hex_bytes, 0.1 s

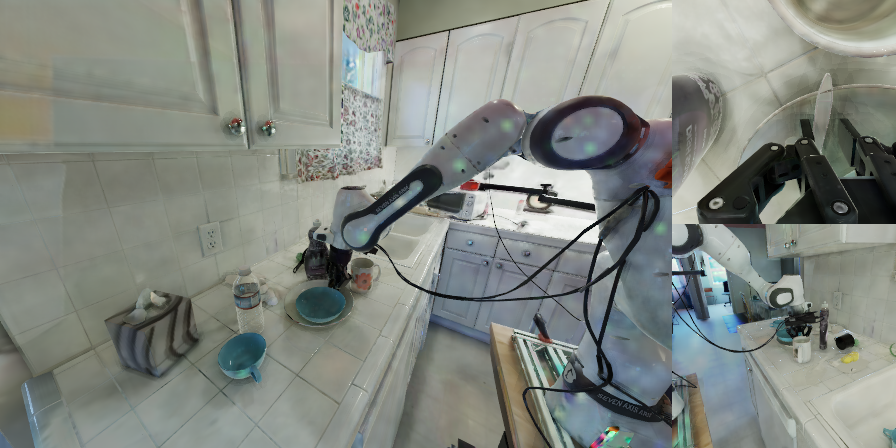R -1 452 638, -14 99 5, 51 12 -85, 27. Camera 489, 1 33 94, 100 -2 0

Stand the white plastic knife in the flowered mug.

7FE7FC7FD800800800B0D
